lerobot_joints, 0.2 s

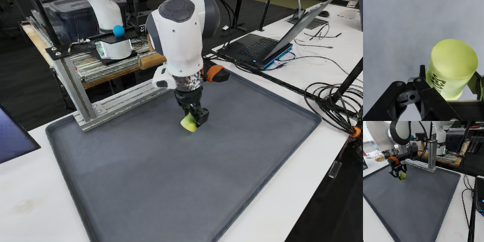R joints -8 36 1 -106 16 141 75, 635 -49 61, 2 21 -98, 100 -9 0, 55. Camera 920 -361 487, -52 47 -72, 66 75 1
{"j1.pos": -8.5, "j2.pos": 35.6, "j3.pos": 1.2, "j4.pos": -106.3, "j5.pos": 16.4, "j6.pos": 141.0, "j7.pos": 75.0, "grip.pos": 62}

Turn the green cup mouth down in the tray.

{"j1.pos": -18.4, "j2.pos": 36.0, "j3.pos": 8.0, "j4.pos": -106.5, "j5.pos": 26.8, "j6.pos": 137.0, "j7.pos": 62.7, "grip.pos": 17}
